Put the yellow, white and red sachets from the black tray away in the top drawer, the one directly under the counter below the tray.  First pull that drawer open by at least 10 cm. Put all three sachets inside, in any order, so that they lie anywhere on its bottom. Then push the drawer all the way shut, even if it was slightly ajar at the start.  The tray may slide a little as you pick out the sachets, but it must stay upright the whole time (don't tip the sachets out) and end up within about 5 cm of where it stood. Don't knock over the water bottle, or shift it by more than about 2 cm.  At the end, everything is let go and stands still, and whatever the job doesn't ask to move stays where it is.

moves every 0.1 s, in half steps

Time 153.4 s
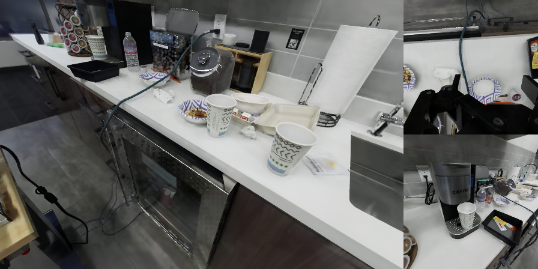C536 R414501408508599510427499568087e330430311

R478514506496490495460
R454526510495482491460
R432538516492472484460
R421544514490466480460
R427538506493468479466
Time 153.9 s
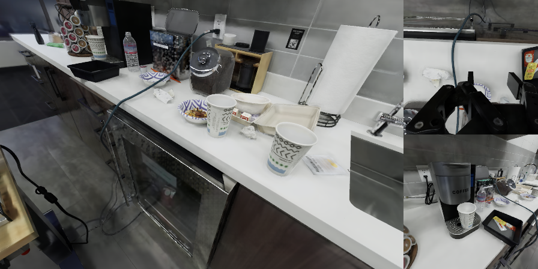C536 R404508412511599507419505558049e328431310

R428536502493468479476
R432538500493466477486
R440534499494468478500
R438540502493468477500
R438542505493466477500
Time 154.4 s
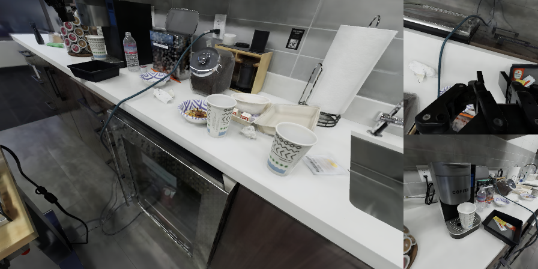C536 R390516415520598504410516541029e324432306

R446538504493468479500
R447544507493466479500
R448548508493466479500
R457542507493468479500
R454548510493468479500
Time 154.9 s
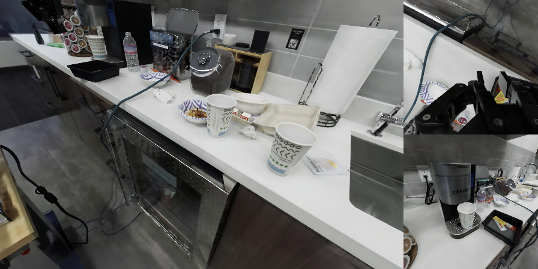C536 R379525418529596504406527522029e323432305

R453552514492466478500
R459548514495470481500
R459558517495468481500
R460564522493468482500
R463564522493472482500
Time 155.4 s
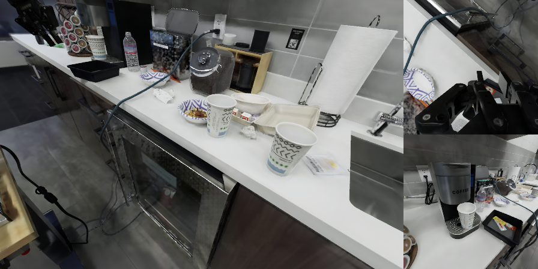C536 R371534420537593506407537503029e322432306

R462572526493472482500
R462576529492470481500
R466574527493472482500
R471578528492472484500
R476582532492472484500
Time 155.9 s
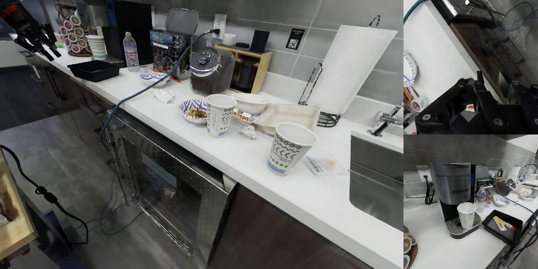C536 R362549424546588509414547482029e324431317

R478580531494472485500
R479586534494472485500
R477590536493472487500
R478588538494472488500
R474588543495472491500
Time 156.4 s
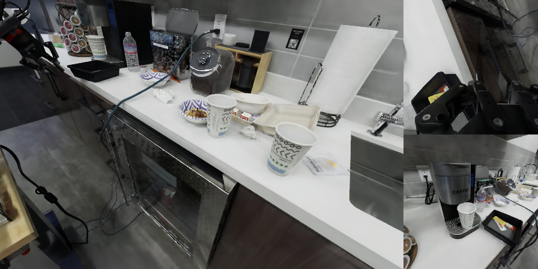C536 R358564426554583514425555463029e331431333

R472590549495472491500
R473588548493474489500
R473588548493476489500
R473584548493478489500
R476576544495480491500
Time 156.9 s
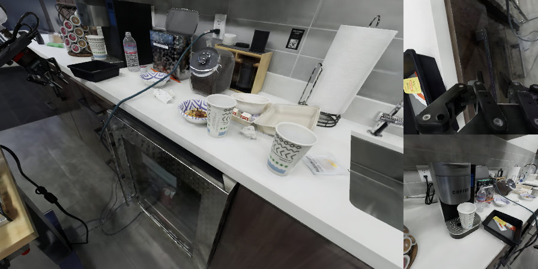C536 R354580431558579519438558447029e344435351

R477564540496482492500
R483544535499488494500
R490534530499490494500
R495526529501492493500
R498522526501492493500
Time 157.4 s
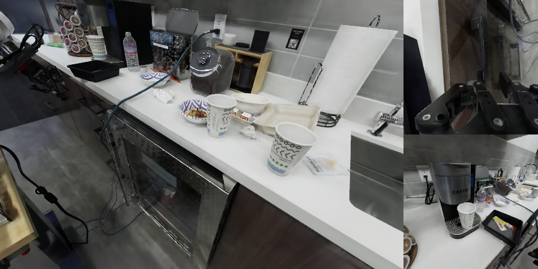C536 R351588434558579521444557440029e351441362

R496522525502492494500
R497520523502494494500
R498518522502494494500
R498518522502494494500
R498514522504494495500
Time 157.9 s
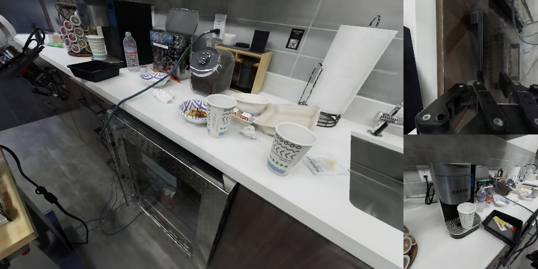C536 R349592435558578523448558437029e353444367

R501510521504496495500
R504504518504498495500
R505500516505500496500
R505498516505500496500
R505496516505500496500
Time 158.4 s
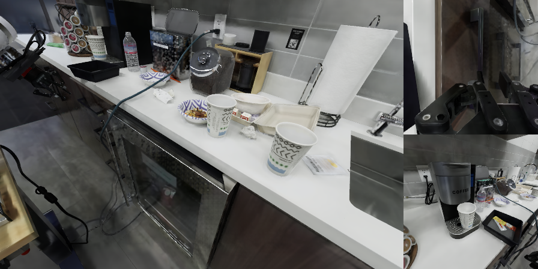C536 R349593436559577524449558436029e354445368

R503498512
R501498508
hold
hold
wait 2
R513518503
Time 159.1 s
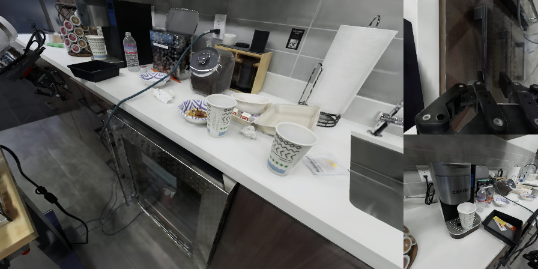C536 R349593438560576525450560437029e353446369

R528536506
R541554509
R547568511
R541566512
R533560513
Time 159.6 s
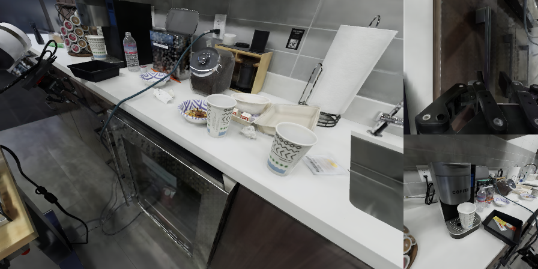C536 R358601439560575526451561437029e358451374

R525550514
R519540515
R511526511
R510520510
R509518507
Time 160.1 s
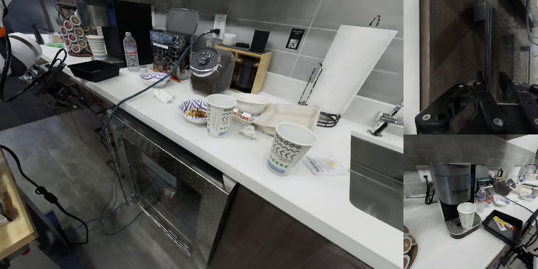C536 R361608441560576525451560437029e362457379

R509516507
R508514503
R508514503
R506514505
R508514506
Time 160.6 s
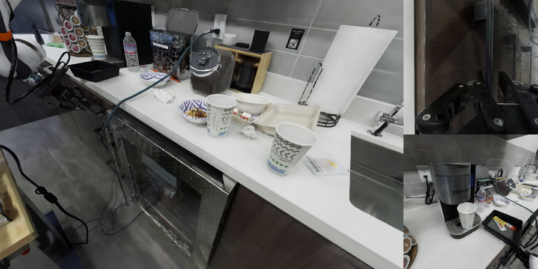C536 R363610442560576525451560437029e363459380

R509514505
R505512504499500502470
R502508501499500502470
R499504502499500502473
R497500500500500503483
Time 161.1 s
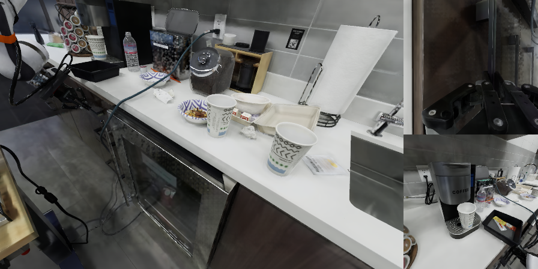C536 R365612443561575525451560437011e364460381

R495502496500500503489
R495502496500500503489
R495502496500500503489
R495502496
R495502496
R495502496
R495502496
R495502496
R495502496
R495502496
R495502496
R495502496
R495502496
R495502496
R495502496
R478502476
R461502455498500503490
R441502432
R424502408496500505490
R423502407495500506490
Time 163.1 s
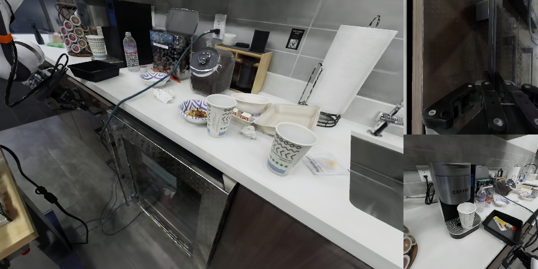C536 R362612439562574526452562438011e362460381

R414502395493500509490
R409502389493500509490
R417502401491500511490
R414502395491500511490
R411502393490502510490
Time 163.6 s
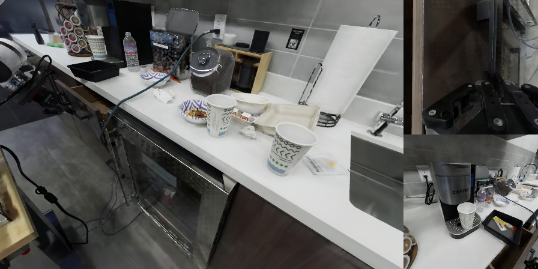C536 R353612428561575526452561437011e358457380

R419502405490502510490
R414502398490502510490
R412502394490502510490
R419502405491502511490
R416502400491502511490
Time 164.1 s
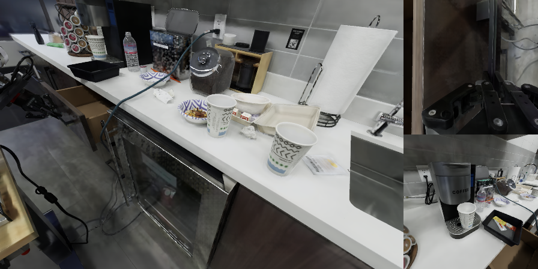C536 R345612418560576525451560436011e354456380

R416502400491502511490
R421502406491502511490
R425502411490502510490
R431502419490502510490
R438502429491502508490
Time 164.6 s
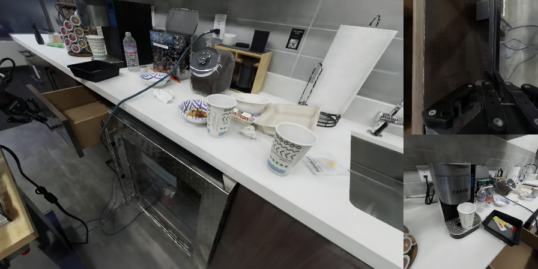C536 R336612406559577524450558436011e350455381

R445502437493502509490
R450502444493502509490
R457502451493502509490
R465502463494502508490
R474502472494502508490
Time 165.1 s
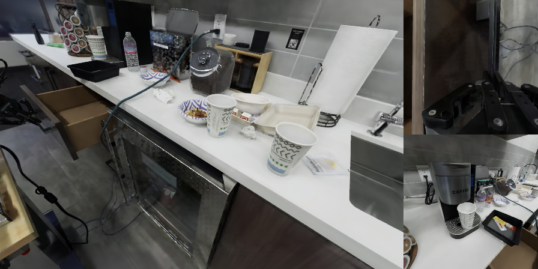C536 R333612403559577524450558435011e348455381

R479502478494502508490
R482502484494502508490
R484502485494502508490
R484502485494502508516
R484502485494502508516
R484502485494502508516
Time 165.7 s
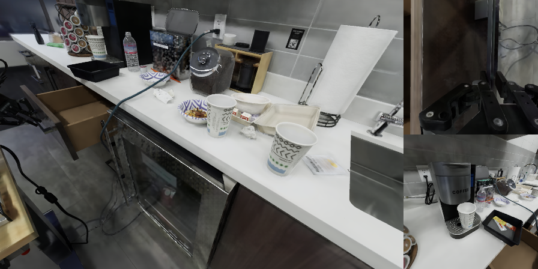C536 R332612403558578523449557435023e348455381

R487500487494502505508
R493496489495502504500
R499496492
R501494493
R501494493
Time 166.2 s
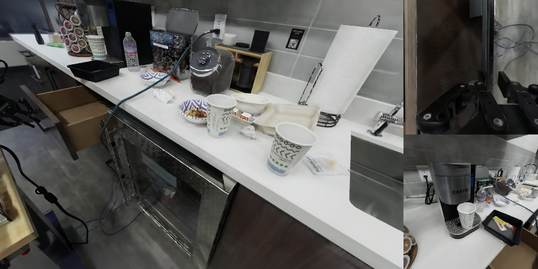C536 R331613402556580522448555435027e348455381

R501496493
R501496496
R501496496
R501496496
R501496496
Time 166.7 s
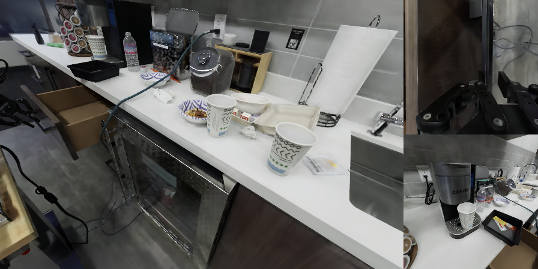C536 R331612402556580521447554434027e348455380

R501498496
R501498496
R502498497
hold
hold
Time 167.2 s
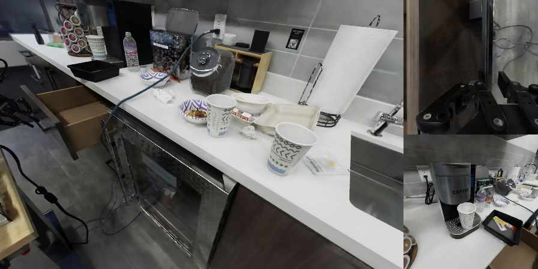C536 R331612401556580521448554434027e348454380

hold
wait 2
R486482495
R473462489
R470430490506508502500
R471406492512514507500
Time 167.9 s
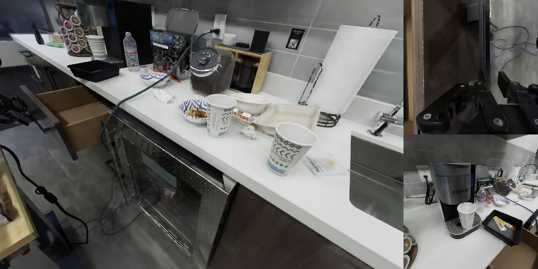C536 R327608399555581518444553436027e346450374

R483382502521522509500
R507364518530528510500
R524354528535532510500
R535348537539534508500
R550348556546534503500
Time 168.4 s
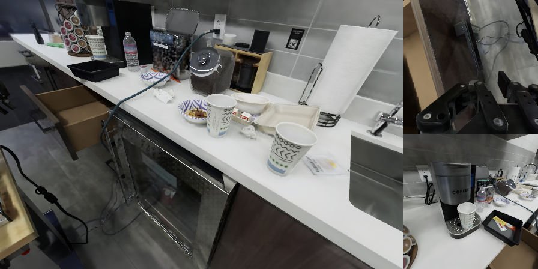C536 R322592393547588510424546454027e334434346

R554368574546522493500
R554362590551520494500
R547374587546524500528
R543388579539530508528
R544408580534530511525
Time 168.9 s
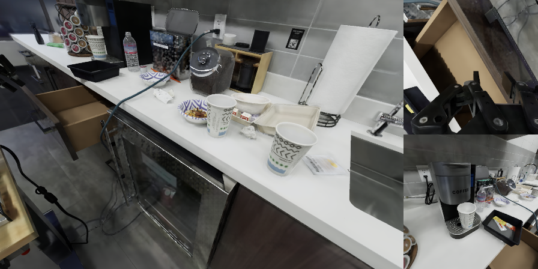C536 R331573404551584521418554481039e319432316

R544426580530530513515
R536448568523524513506
R538458572520526513500
R539460581522528514500
R536462581520528513500
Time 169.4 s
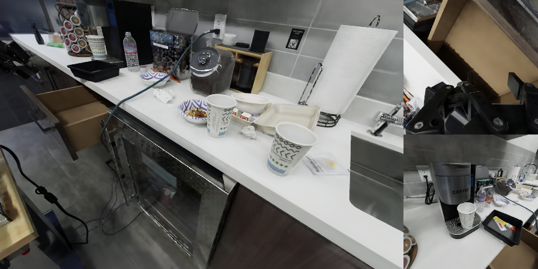C536 R340564415548584526413549504055e317433311

R540464589521528512500e526488558
R543466591521528512500e534486567
R538474588520526513500
R543480591519526515500
R547484597521528516500
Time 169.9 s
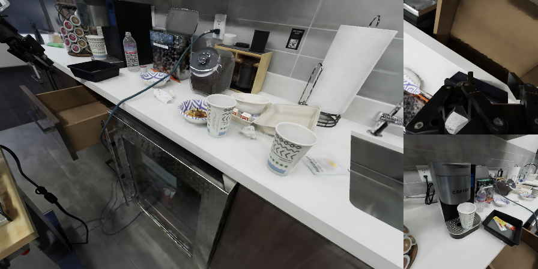C536 R350557428548583529413540529055e319432318

R543486591519526515500
R548490595519524515500
R548492598517524513500
R552494603519524515500
R555498606519526515500
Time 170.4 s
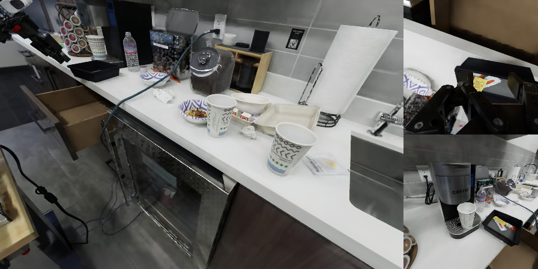C536 R361555440547583531417529547055e326431329

R558504608521526516500
R561506611521526516500
R545508588516520512500
R548510588514520511500
R549508586514520511500
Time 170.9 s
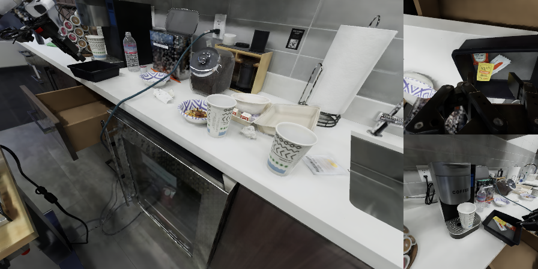C536 R370555452544583534422517560055e339431340

R554506584514522508500
R554506580512520507500
R545506565509516505500
R542508557508514503500
R539506551509512502500
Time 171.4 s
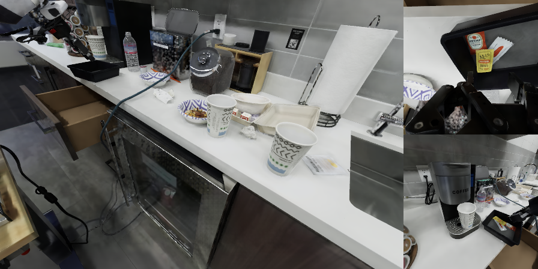C536 R375556460543583535427508568055e348433346

R540504546507512501500
R540504543506510499500
R537504541506510499500
R537504541506510499500
R536506538506510499500
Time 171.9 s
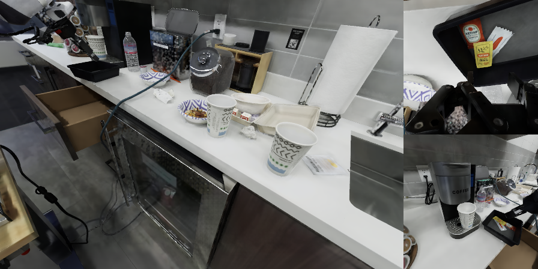C536 R378556464542583536430504572055e352435348

R537506537504508498500
R533506533502506497500
R529506528502506497500
R524504524502504497500
R524504521502504494500
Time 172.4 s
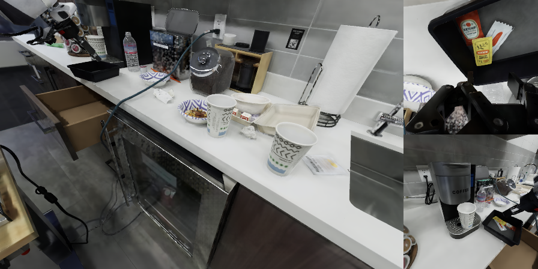C536 R379556466542583536432503573055e354436349

R524504521502504494500
R524504521501504496500
R518504519
R511504516
R503504510
